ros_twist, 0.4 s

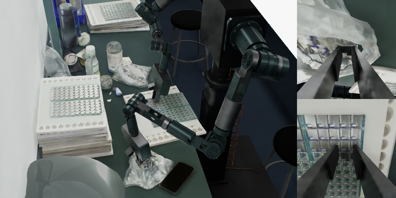R 301 -69 39, 20 2 -98, 13 -99 0, 24. L 428 318 35, -16 -8 -98, 38 -93 1, 16. Camera 579 1542 1306, -12 -78 -61, -99 15 0

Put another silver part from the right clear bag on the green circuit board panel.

right_twist: {linear: {x: 0.038, y: -0.084, z: 0.106}, angular: {x: 0.01, y: 0.02, z: -0.02}}
right_gripper: {position: 0.024}
left_twist: {linear: {x: -0.023, y: -0.058, z: 0.104}, angular: {x: 0.02, y: -0.01, z: -0.09}}
left_gripper: {position: 0.012}
